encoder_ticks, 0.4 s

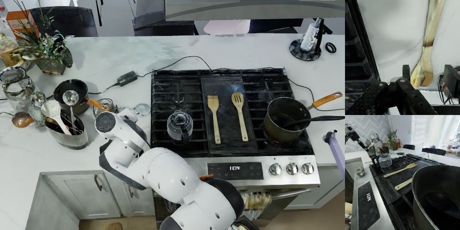R joints -11 -13 7 -136 -22 141 54, 540 -83 141, 30 -30 -91, 70 72 -1, 42. Camera -94 198 1206, 44 -39 -81, -66 -75 0
1920,1897,2124,498,1796,3650,2663,42

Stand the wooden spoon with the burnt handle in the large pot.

1908,1943,2166,455,1661,3736,2837,42
